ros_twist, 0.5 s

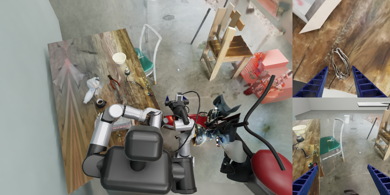R 534 -221 191, 96 14 -25, 15 -99 0, 103. L 329 -25 14, 17 25 -95, 82 -58 0, 53. Camera -119 -34 1185, 53 2 -85, 6 -100 2

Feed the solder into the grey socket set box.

right_twist: {linear: {x: 0.000, y: 0.000, z: 0.000}, angular: {x: 0.00, y: 0.00, z: 0.00}}
right_gripper: {position: 0.103}
left_twist: {linear: {x: 0.000, y: 0.000, z: -0.003}, angular: {x: 0.01, y: 0.00, z: 0.00}}
left_gripper: {position: 0.030}
